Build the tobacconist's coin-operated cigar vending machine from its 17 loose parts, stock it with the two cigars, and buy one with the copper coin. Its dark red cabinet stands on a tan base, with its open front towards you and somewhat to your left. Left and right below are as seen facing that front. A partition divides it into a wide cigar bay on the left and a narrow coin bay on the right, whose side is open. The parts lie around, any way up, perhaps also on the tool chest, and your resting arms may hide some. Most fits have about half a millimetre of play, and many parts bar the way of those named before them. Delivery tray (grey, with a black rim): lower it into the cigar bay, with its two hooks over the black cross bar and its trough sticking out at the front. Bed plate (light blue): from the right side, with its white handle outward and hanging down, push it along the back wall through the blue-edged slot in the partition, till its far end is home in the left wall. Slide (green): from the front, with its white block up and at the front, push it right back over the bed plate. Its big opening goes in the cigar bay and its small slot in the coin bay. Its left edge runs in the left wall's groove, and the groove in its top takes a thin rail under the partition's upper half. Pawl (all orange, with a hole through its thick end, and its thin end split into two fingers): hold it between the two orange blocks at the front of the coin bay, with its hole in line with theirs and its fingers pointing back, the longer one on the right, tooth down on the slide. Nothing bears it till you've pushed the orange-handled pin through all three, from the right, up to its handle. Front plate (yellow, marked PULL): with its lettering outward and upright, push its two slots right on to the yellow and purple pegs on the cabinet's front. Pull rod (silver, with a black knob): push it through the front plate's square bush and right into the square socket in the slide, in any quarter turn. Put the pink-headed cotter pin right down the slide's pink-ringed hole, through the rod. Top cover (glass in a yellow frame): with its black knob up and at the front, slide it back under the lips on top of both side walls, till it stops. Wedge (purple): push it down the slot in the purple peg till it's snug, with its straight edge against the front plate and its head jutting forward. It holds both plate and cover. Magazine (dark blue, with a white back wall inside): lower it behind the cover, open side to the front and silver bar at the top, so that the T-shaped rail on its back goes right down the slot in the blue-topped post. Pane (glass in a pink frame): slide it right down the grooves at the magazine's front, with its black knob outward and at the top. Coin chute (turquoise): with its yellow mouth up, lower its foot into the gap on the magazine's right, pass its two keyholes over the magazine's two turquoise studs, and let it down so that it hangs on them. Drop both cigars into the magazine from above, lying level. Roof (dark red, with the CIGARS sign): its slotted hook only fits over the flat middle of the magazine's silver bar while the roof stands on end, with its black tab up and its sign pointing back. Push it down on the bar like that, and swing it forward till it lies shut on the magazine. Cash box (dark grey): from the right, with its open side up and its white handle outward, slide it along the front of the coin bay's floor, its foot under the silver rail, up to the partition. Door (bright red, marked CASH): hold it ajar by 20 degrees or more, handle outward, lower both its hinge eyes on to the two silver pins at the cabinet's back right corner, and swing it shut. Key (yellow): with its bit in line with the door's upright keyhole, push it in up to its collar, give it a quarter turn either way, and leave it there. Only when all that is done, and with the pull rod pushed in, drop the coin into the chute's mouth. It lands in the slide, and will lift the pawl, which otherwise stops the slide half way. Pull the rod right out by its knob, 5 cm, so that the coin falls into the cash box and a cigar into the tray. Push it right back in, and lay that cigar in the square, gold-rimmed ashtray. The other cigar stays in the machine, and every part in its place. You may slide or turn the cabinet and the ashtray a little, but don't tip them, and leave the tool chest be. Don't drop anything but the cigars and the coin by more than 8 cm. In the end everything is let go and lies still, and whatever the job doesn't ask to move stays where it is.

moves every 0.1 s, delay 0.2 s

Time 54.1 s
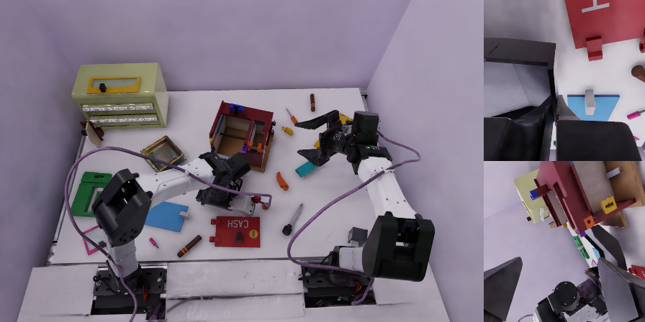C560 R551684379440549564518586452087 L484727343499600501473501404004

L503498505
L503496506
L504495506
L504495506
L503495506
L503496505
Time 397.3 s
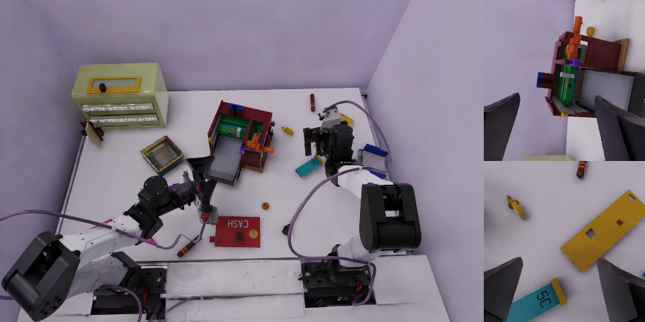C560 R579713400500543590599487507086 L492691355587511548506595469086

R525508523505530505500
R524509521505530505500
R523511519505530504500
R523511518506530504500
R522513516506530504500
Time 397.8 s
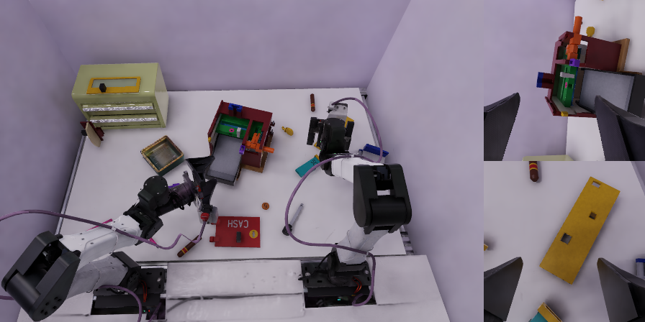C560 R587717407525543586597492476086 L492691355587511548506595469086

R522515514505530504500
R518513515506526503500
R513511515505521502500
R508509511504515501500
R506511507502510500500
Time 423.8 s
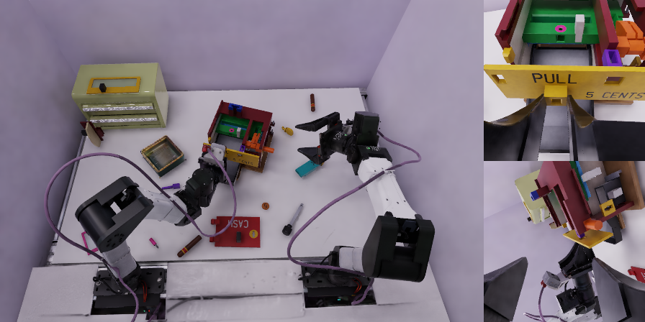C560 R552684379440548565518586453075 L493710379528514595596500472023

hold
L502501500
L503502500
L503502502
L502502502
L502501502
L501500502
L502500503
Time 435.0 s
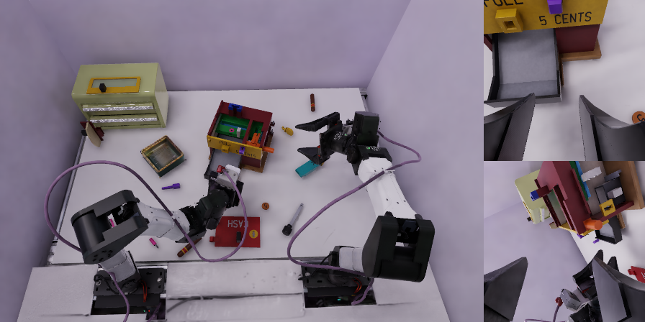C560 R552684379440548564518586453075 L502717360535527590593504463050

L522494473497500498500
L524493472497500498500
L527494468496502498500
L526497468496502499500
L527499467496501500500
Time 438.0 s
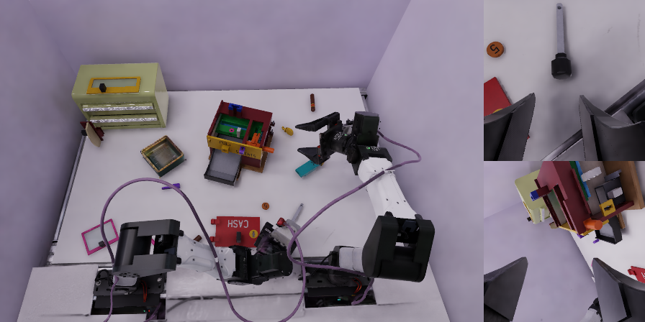C560 R552684379440548564518586453075 L540727316552546572581501441050

L503497503
hold
hold
hold
L503505506501498500500
L507511511501497500500
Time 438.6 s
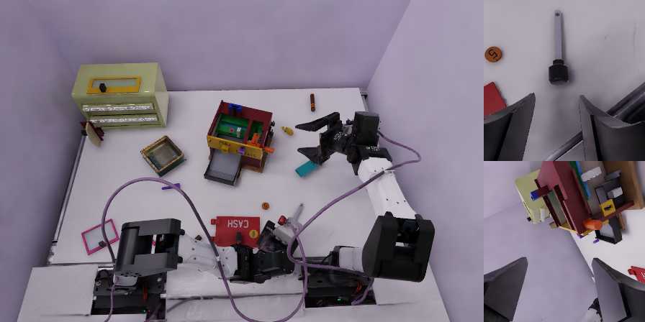C560 R552684379440548564518586453075 L541726317553545572581499442050

L509515515501497500500
L509515516501497500500
L507509512
L508504509
L508501507
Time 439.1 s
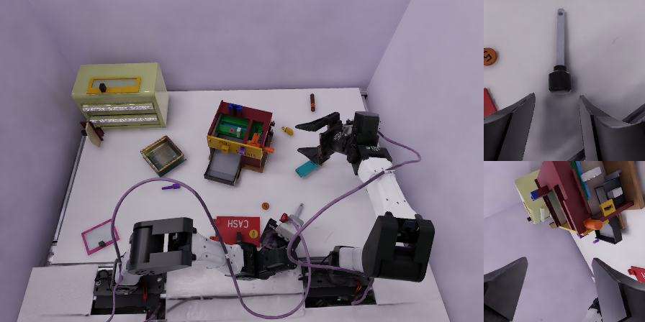C560 R552684379440548564518586453075 L544732322549545574584500445050

L507502507
L506503507
L506505506
L505503503501502502500
L505502501500503502500
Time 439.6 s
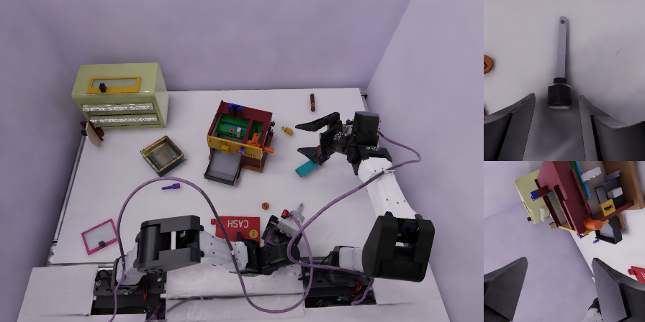C560 R552684379440548564518586453075 L545733325548544576585498447050

L505502501500503502500
L503501501500503502500
L502502500500503502500
L501502498500504503500
L502502497500504503500
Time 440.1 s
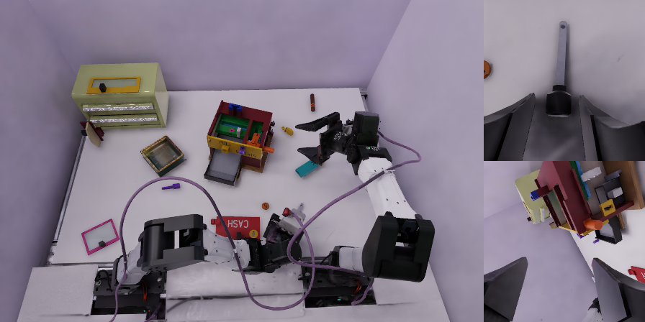C560 R552684379440548564518586453075 L547734327548543576585497448050

L502502497500504503500
L502502497500504503500
L501502497500503502500
L501501498
hold
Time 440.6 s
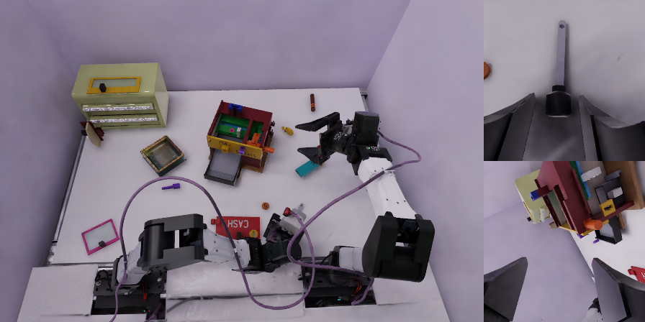C560 R552684379440548564518586453075 L547734326549544575584498446050

hold
L500500500500500500460
L500500500500500500460
L500500500500500500460
L500500500500500500474
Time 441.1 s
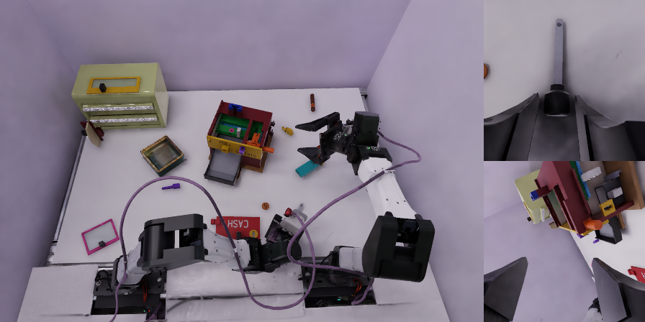C560 R552684379440548564518586453075 L547734326550544574583499445026

L500500500500500500474
L500500500500500500474
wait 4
L498496500500500501490
L495492500500500503490
L493483502502499505490
L490474504504499506490
L477467509507498509490
L466461515510496511490
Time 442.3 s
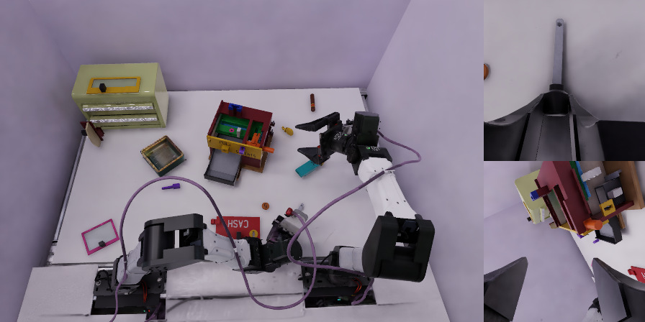C560 R552684379440548564518586453075 L547734326549546574583502444026

L469463515510496508490
L461468519511494510490
L454475521512493512490
L449480521512493514490
L445477523512492515490
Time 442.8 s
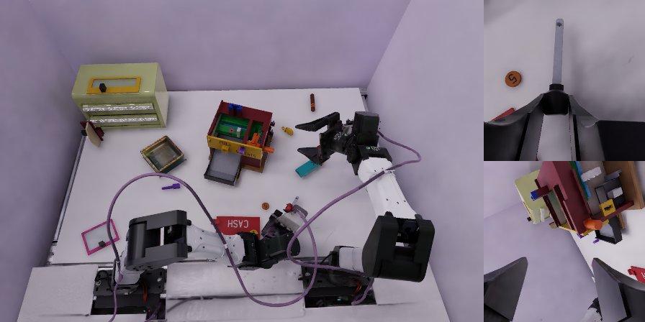C560 R552684379440548564518586453075 L539725330544544578583515445026

L446473524513492514490
L445473524513492514490
L457478518511493510490
L456480517510493511490
L455480517510492511490
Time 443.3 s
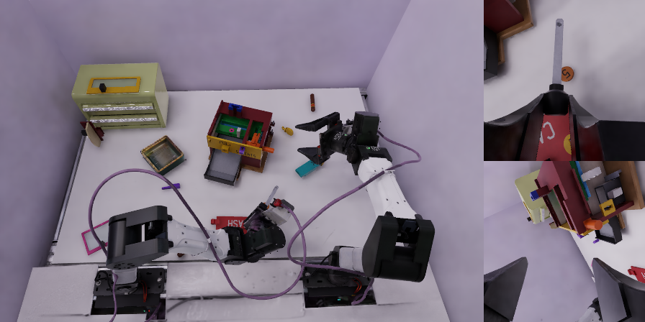C560 R552684379440548564518586453075 L523720337533541585581534453026

L447480520511491513490
L457480517510492510490
L456480517510492511490
L456481517510492511490
L452482518509491511490
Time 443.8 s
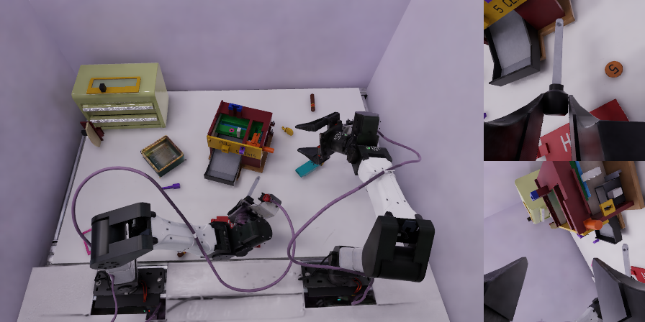C560 R552684379440548564518586453075 L512717342524538589579547459026

L450480520510490511490
L455479519509490510490
L462483514508492508490
L466485512507492508490
L469487510507493507490
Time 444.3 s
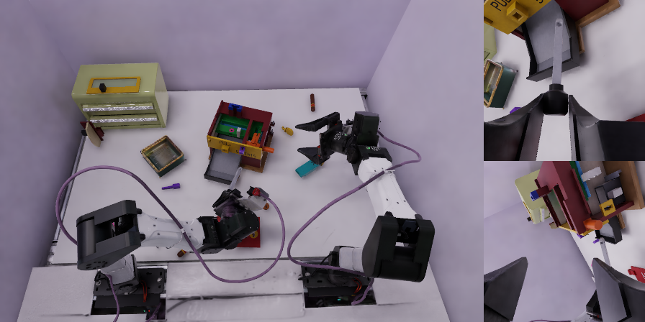C560 R552684379440548564518586453075 L499714348513534593573560468026

L474488508506493505490
L476487508506494504490
L479487507506494503490
L482487506505495501490
L485488506505495501490
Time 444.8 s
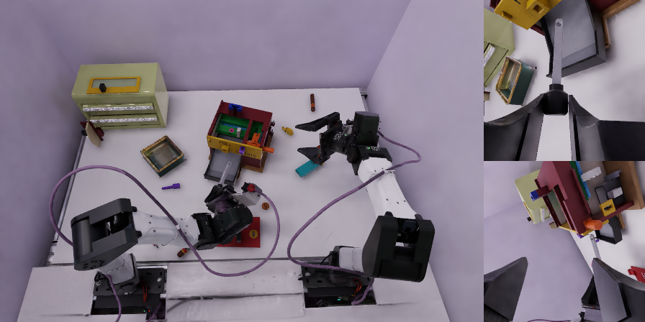C560 R552684379440548564518586453075 L492713352506532595568568473026

L487489507504496500490
L488490507504496500490
L489492508504496499490
L490494508503496500490
L491495506503496500490
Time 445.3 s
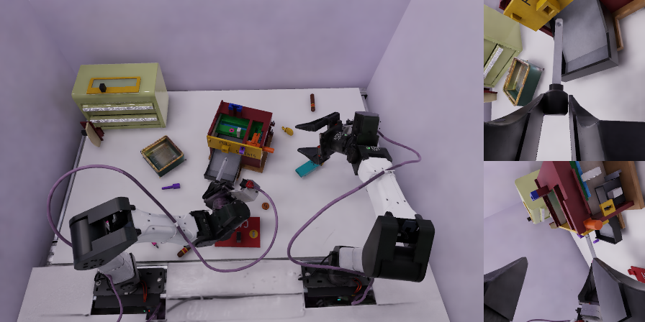C560 R552684379440548564518586453075 L490712355503530595567570476026

L492497504502497500490
L493498502502497500490
L494498500
L494499500
L494499500
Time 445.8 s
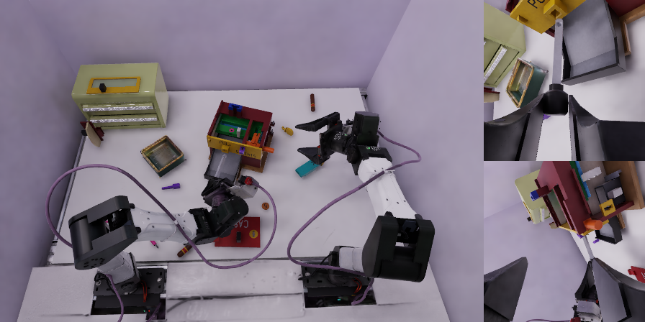C560 R552684379440548564518586453075 L489711357502529596568570478026

L494499500
L494499500
L495500500
L496501500
L497500499
L499500499
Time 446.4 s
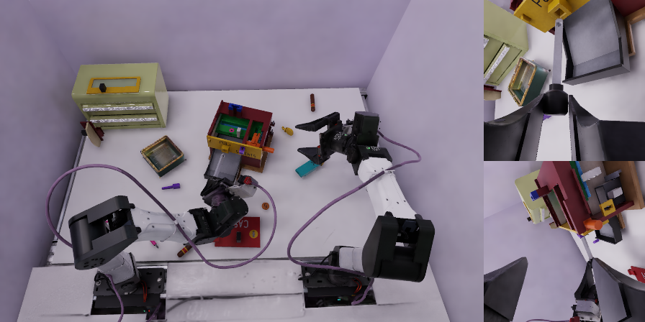C560 R552684379440548564518586453075 L488710357500527596568570480026

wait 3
L500499500498501492490
L500499501496500485490
L500499501495501478490
L502498501493502474490
L505500499492503472490
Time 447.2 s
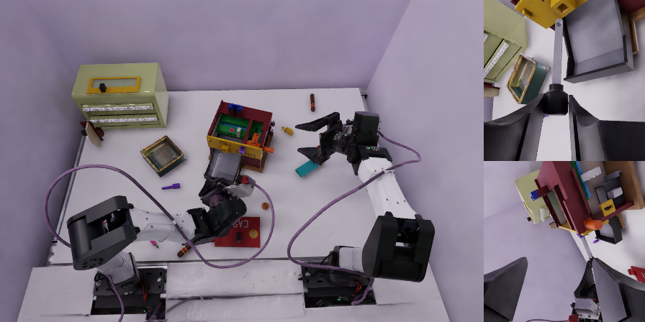C560 R552684379440548564518586453075 L486710358500528596574565481026

L507501499491504471490
L508503498491504471490
L508504497491505471490
L509503497491505471490
L511502497491506471490
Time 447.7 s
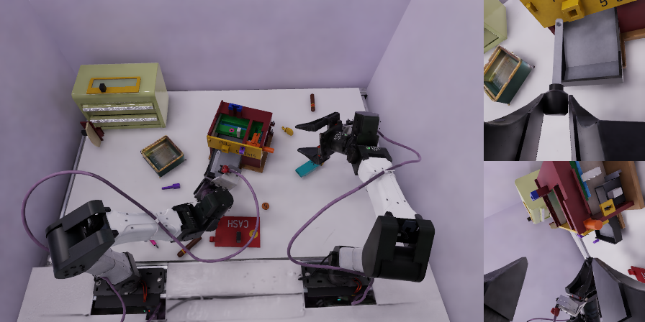C560 R552684379440548564518586453075 L484710358508533594590538479026

L512500497491505469490
L514498497492506469490
L515497497494505475490
L515496497496505482490
L516495497498505488490
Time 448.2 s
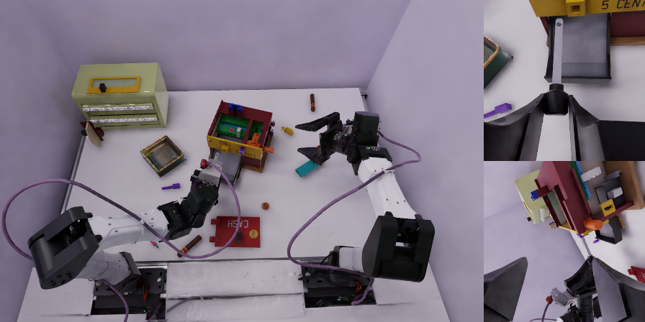C560 R552684379440548564518586453075 L483712358518537591597509477026

L513495498499505492490
L511495498500504493490
L510495499500504494490
L508495499500503495490
L506495499500503497490
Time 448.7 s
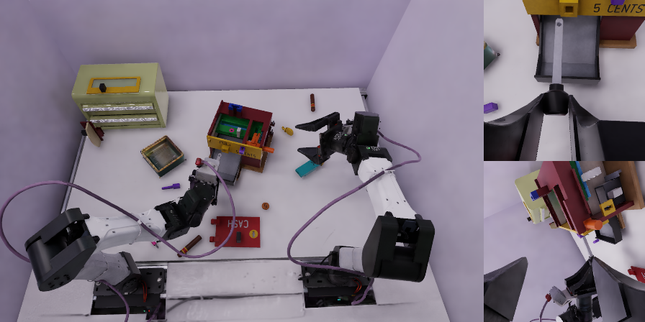C560 R552684379440548564518586453075 L486712358523538590597502475026

L503496500
L501498500
L500499501
hold
hold
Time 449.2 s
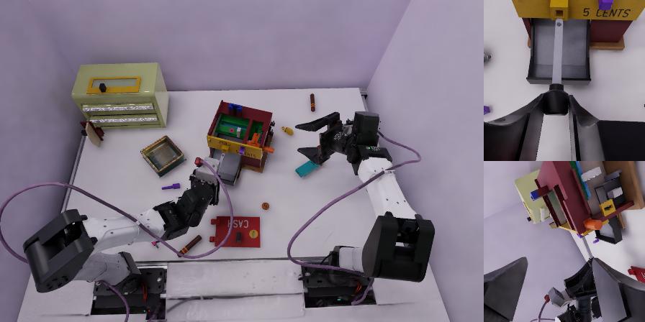C560 R552684379440548564518586453075 L487710358527537589596498472026

L499500502
L499500503
L500500504
L501500504
L502500504
L503499504
L503499504
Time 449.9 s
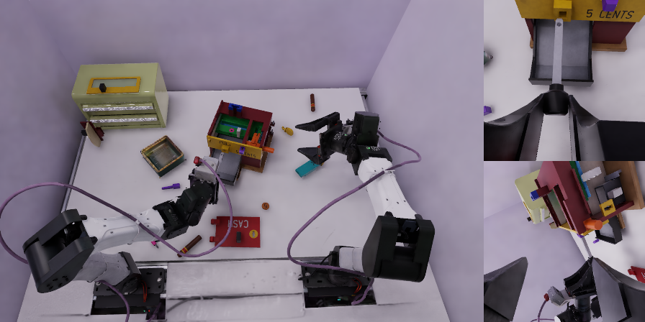C560 R552684379440548564518586453075 L486710358526537589596498473026

L504499503
L504499503
L504499503
L504499503
L504499502
L503499502
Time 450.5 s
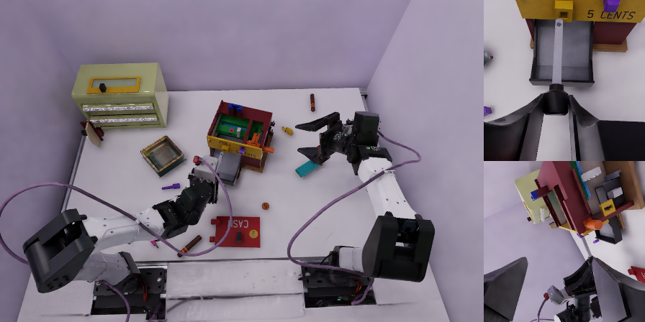C560 R552684379440548564518586453075 L486711359526537589596498473026

hold
hold
hold
hold
hold
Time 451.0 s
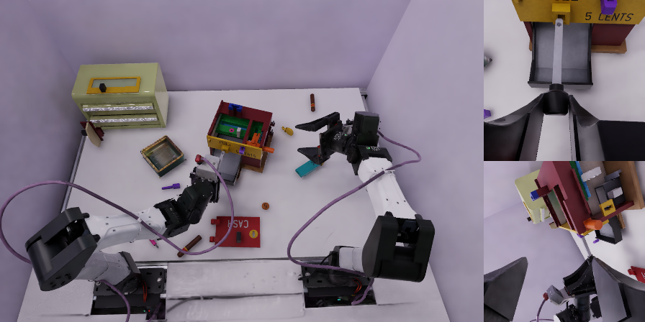C560 R552684379440548564518586453075 L487710359526537589596499472026

L501500501
L502500502
L502500502
L501500502
L500500502
L500500503
L500501504
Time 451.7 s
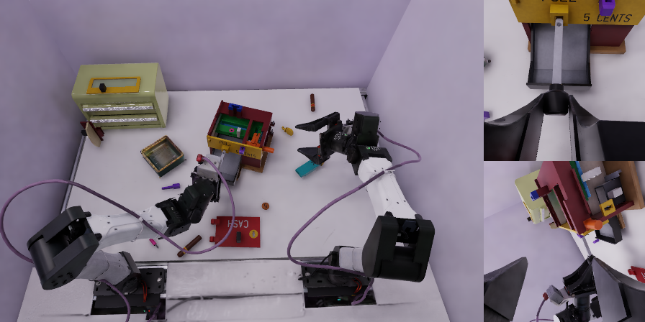C560 R552684379440548564518586453075 L488710360526537589596499472026

L500501504
L500501504
L501500504
L501500504
L500500503
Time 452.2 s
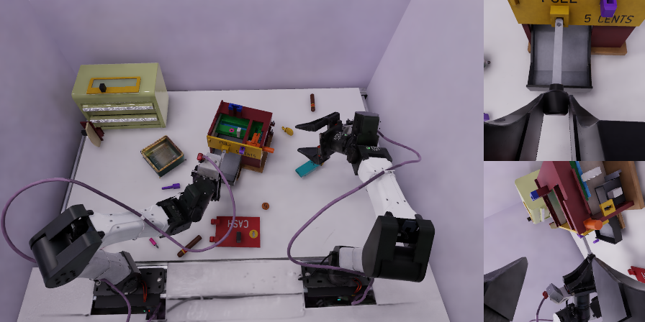C560 R552684379440548564518586453075 L488711361526537589596499472026

hold
hold
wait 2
L500500504
L502500507
L503500511
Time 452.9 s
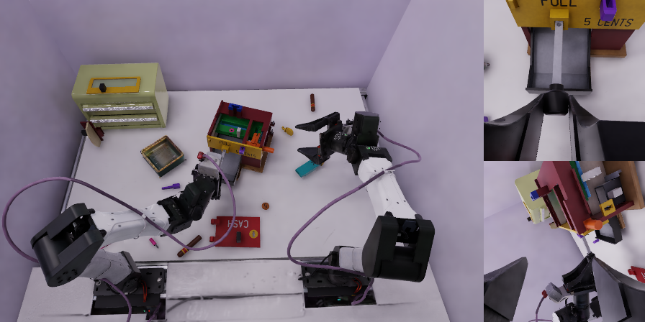C560 R552684379440548564518586453075 L488711362526537589596499472026

L503500512
L503500512501501499490
L503500511
L503500511
L504499512
